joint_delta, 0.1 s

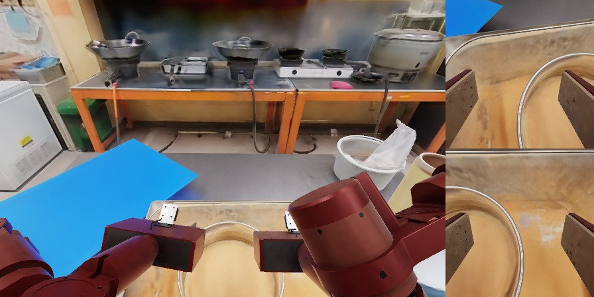R joints 46 96 -12 -106 75 85 115, 472 -127 219, 67 -3 -74, -3 -100 1, 59. L joints -8 95 -11 -119 -38 116 -93, 495 92 225, 73 -13 -68, -18 -98 -1, 56. Base. Camera 222 -1 615, 82 0 -57, -1 -100 -1

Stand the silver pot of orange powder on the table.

R500500500500500500500497 L500500500500500500500499
